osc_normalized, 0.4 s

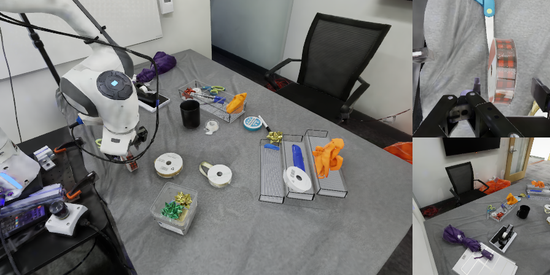R 325 -140 96, -3 42 -91, 100 9 1, 64. Camera 255 -730 624, 41 62 -67, 81 -58 -4

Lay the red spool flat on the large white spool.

[0.000, 0.001, -0.002, 0.000, 0.000, 0.000, -0.36]
